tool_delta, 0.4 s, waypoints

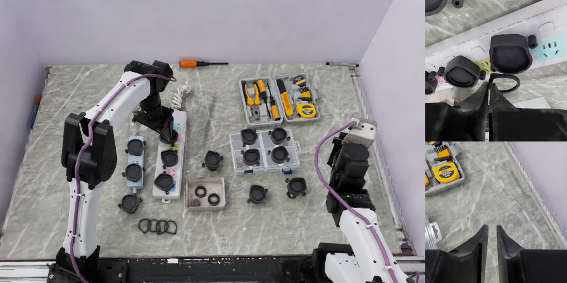R 370 812 470, 36 29 89, 93 -7 -36, 11. L -127 891 547, -1 100 -3, 45 3 89, 3. Camera 976, 1 86 51, 100 -1 0

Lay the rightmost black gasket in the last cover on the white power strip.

R500500500500500500499 L512511494502497479497
